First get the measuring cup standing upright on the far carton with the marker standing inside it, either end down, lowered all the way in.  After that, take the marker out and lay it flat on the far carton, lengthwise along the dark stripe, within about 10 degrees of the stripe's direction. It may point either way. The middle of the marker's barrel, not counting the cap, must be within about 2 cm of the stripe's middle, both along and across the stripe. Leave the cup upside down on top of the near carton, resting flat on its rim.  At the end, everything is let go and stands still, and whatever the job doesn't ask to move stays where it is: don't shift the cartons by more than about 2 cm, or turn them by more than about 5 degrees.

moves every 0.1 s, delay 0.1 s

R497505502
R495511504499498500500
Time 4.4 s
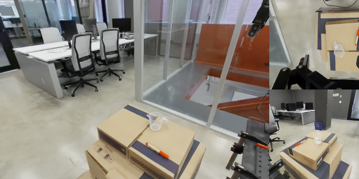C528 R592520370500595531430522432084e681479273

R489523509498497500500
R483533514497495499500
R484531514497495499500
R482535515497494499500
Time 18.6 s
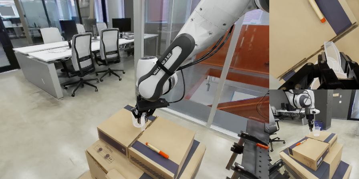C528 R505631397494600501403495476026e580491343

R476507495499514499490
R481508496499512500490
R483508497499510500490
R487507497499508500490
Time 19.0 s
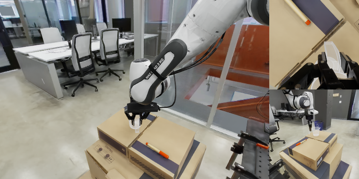C528 R498633395495600502401495490026e576496341

R490507497499505499490
R492507496499504499490
R492507496499503499490
R492507496
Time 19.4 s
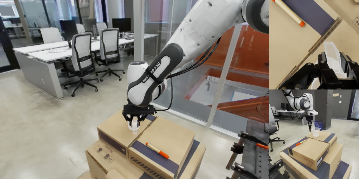C528 R496635395495600502400495495026e574499341

R493507496
R494507496
R496504496
R496502496
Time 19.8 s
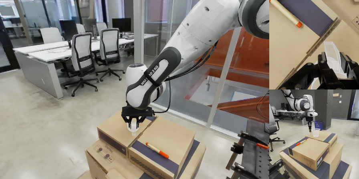C528 R494637395495600502400495496026e573501341

R497500496
R497499496
R498500496
R498500496
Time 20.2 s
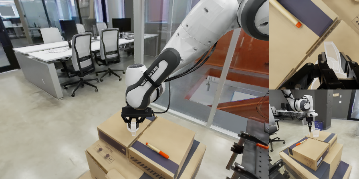C528 R494638395495600502400495497026e573501341

R498500496
R499500497
hold
hold
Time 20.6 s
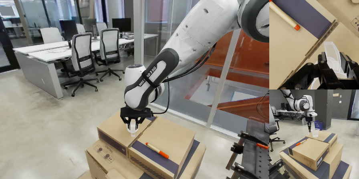C528 R493638394495600501400495498026e572502340

R501500502
R501500502
hold
hold
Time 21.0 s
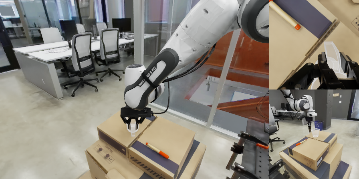C528 R494638394496600502400496497026e572502340

hold
hold
R500500500499500501524
R500500500499500501524
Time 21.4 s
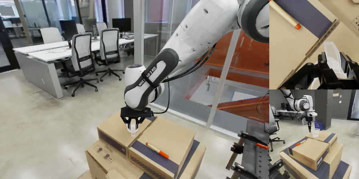C528 R494638394496600501400496497026e572502340

R500500500500500501524
R500500499500500500517
R499500499500500500508
hold
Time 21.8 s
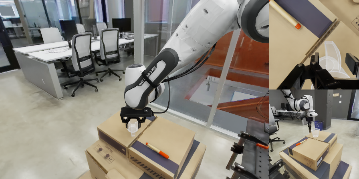C528 R494638394495600501400495497051e572502340

hold
hold
hold
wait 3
R501495500500500500525
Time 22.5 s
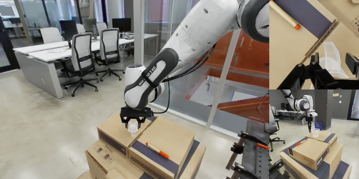C528 R494638394495600501400495497051e572502340

R501490500500500500525
R507481495501497500523
R513472491502495501514
R526470482504489501505
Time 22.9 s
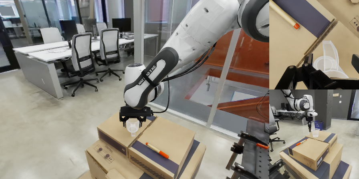C528 R493636394494600501400494496073e572500340

R538471474506485501500
R538477474506486501500
R543486469507484501500
R546493467508482501500
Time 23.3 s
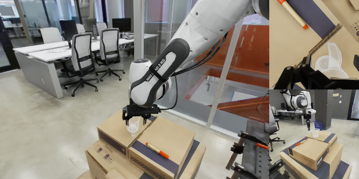C528 R498630390493600504401493485076e576493337

R544497469508483501500
R546502468508483502500
R547504468508482502500
R544504470507482502500
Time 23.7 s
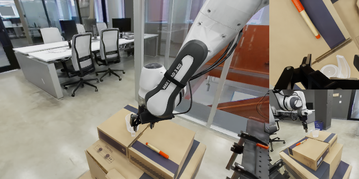C528 R508632383490599509405494469076e580487334

R545505470507481502500
R545505470508480502500
R541504472507482502500
R539507474508482502500
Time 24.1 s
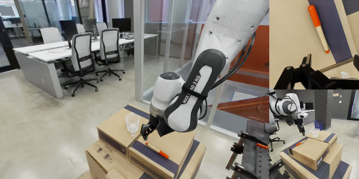C528 R519637375487598514412495452076e581485333

R534508476507482503500
R529509480507483503500
R523507485506487502500
R518509489505489502500
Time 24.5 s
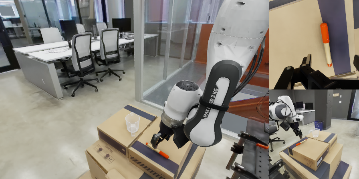C528 R527641369482597517421496439076e580485332

R513509492505489502500
R511509494505490501500
R510508495504491501500
R509507495504492501500
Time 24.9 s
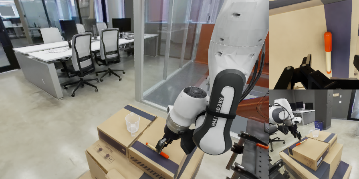C528 R530644367480596518427497432076e578488332

R508504496504493501500
R509504497504493501500
R509504497504493502500
R509503498504493502500
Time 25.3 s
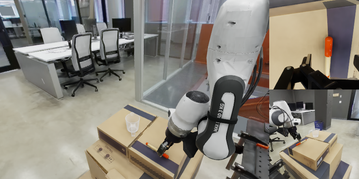C528 R531647366479596518430498428076e576490332

R508501499504495501500
R507499500503496501500
R506497500503497501500
R505495500502497501500
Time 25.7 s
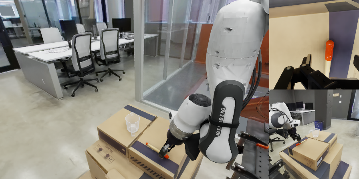C528 R532649365477596519432499426076e575492332

R505495500502497501500
R505496500
R504497499
R503497499
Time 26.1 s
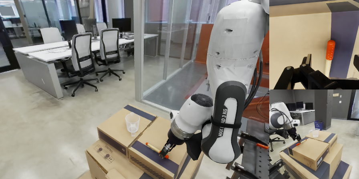C528 R533648366476595520434499425076e575492332

R501498499
R500498500
R499498500
R499498500
R499498500
hold
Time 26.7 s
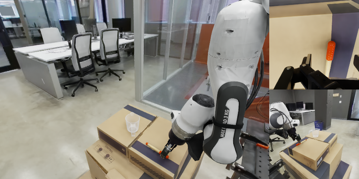C528 R533648365476595520435500424076e575492331

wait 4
R501503500
R500505500
R500511500
R499517500
R499523500
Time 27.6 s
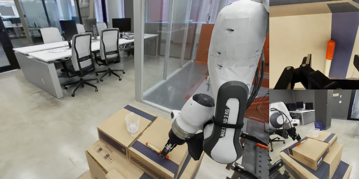C528 R533648365476595520435500424076e575492331

R497528500
R494527501
R492524502
R491519503500501502460
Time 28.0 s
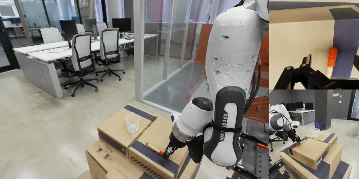C528 R535652365478595520435501424076e573495332

R491514503500501502460
R491511502500501502460
R492509502500501502460
R493509501500501502460
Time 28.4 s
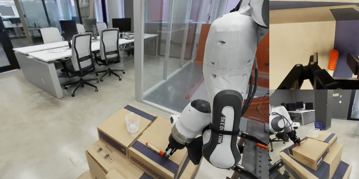C528 R534654365478595520435501424050e572497332

R493509501500501502460
R494508501500501502465
R496507501500502501474
R498504502500502501483
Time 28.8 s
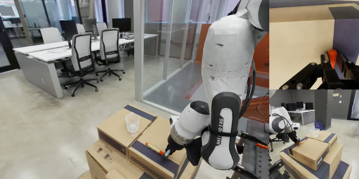C528 R533655365476595520435500424016e571499332

R499504501500502500485
R499504501500501500485
R499504501500501500485
R499503501
R499503501
R499503501
R499503501
R499499501
R499494501
R499486501
R499478501
R500474501
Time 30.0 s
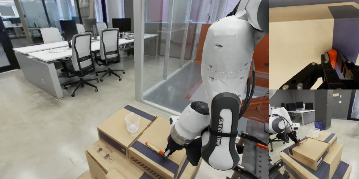C528 R532655365476595520435500424016e571499332

R502471500
R507476499
R510482499499501497490
R512487498499501496490
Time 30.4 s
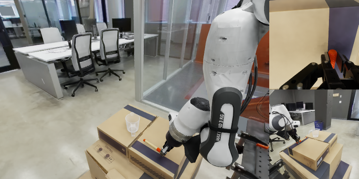C528 R530650366473594521435498424016e572496332

R512490498499501496490
R511491498499500496490
R511490499500500497490
R509490499
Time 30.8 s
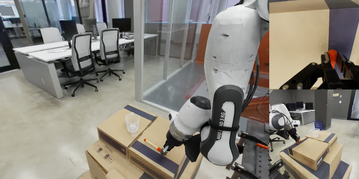C528 R531650366475595520434499425016e573494332

R506492499
R504495499
R501498499
hold
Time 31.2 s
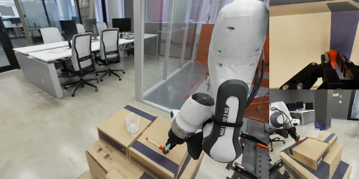C528 R533647365476595520434499425016e575491331

R499502500
R498503501
R499503501
R499503502
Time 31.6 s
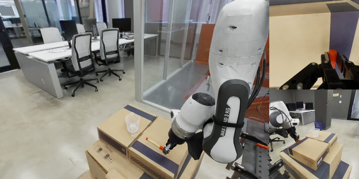C528 R533647365476595520435500424016e575491331

R499503502
R499503501
R499503501
R498503501
R498502501
R497501501
R497501501
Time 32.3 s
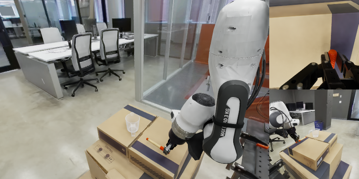C528 R533647365477595520435500424016e575491331

R497500501
R498500500
hold
hold
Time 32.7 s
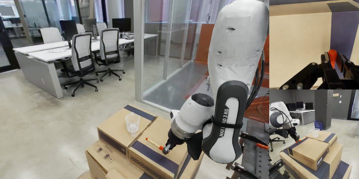C528 R533647365476595521435500424016e575491331

hold
R498497499498502500490
R497494499497503500490
R493485498492507498490
R491477497488511497490
R486464497484516497490
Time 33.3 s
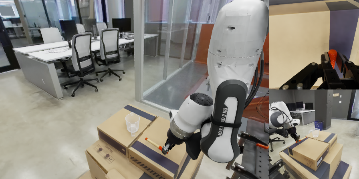C528 R532647365478596519433499426016e576490332

R483454499482518496490
R483448500480519496490
R484446502480519496490
R484447503480520495490
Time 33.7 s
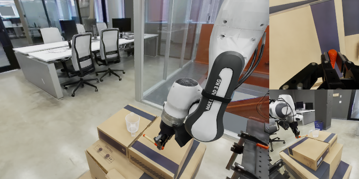C528 R525637365483598506422490439016e586482339

R485450504480520495490
R483452504480520494490
R482453504480519495490
R481456507480519494490
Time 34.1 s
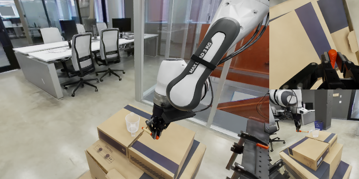C528 R519624366486598489411483457016e597475343

R480458510480520494490
R479463516480520494490
R477468520480520494490
R474476525480520494490
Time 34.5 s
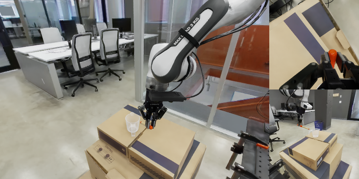C528 R512612370487595473404481478016e600475346

R471483529479520494490
R470489533479520493490
R469492536479520493490
R469493539479520493490
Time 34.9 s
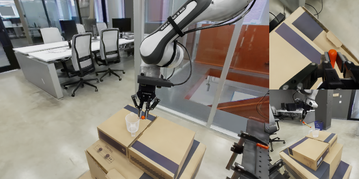C528 R504605377484589458402482499016e598480352

R469493541479520493490
R470494542479520493490
R471494544479520493490
R475500541481518493490
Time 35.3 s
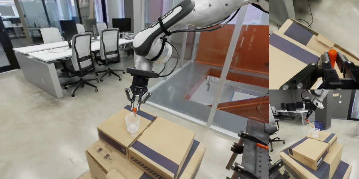C528 R495602387478581445403488521016e594491362

R479506538483515493490
R486519530487511494490
R491529523490508495490
R497539517493506495490
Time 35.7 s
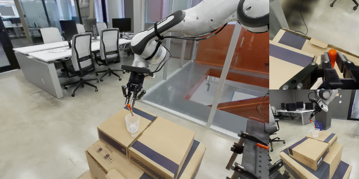C528 R489604396473573437406495534016e591504369

R501542513495504496490
R503533511497503496490
R504528511498502496490
R504523511499502497490
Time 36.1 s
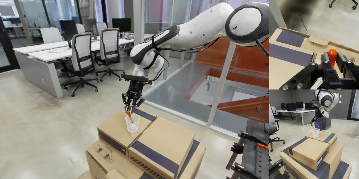C528 R488616398472570435407497537016e589515372

R504521511500501497490
R505520510500501497490
R505514510501500497490
R505513509501500497490
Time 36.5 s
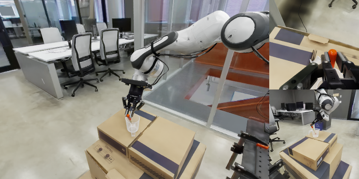C528 R488622398471569434408498538016e588520373

R505511509501500497490
R506512509501500497490
R506513508501500497490
R507512508501499497490
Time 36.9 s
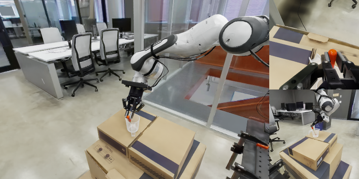C528 R488625399471569434408498539016e588523374

R507511508502499497490
R507512508502499497490
R508511508502500497490
R508509508502500497490
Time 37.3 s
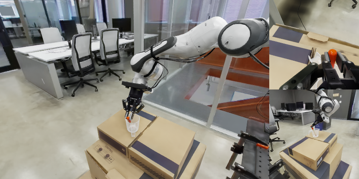C528 R488626399471569434408498539016e587524374

R507506508502500497490
R506505508502500497490
R506505508502500497490
R506505508502500497490
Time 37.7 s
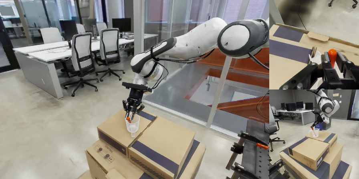C528 R488627399471569434408498539016e587525374

R506504506502500497490
R505503504501499497490
R504503502501499497490
R503503501
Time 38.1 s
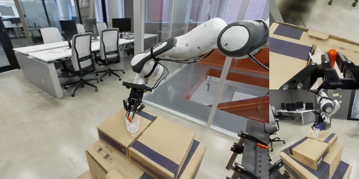C528 R489627401471570435408498539016e587525374

R503503500
R503502500
R504502500
R504502500
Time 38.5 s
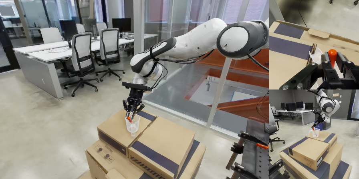C528 R489628401472571435408499538016e587526374

R503502500
R502502500
R502502499
R502502499
R502502499500500500525
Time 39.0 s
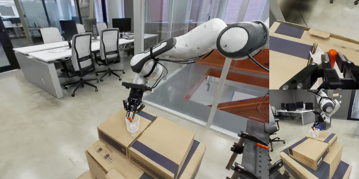C528 R489628401473571435408500538016e587526374

R502502499500500500525
R502502499500500500525
R500500499500501500523
R496495498499501501513
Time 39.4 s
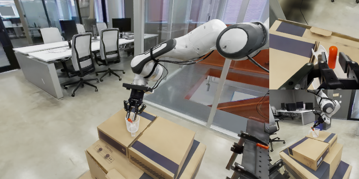C528 R490630401474571435407501538031e587527374

R495492499500501502505
R495492499
R495492499
R496493499
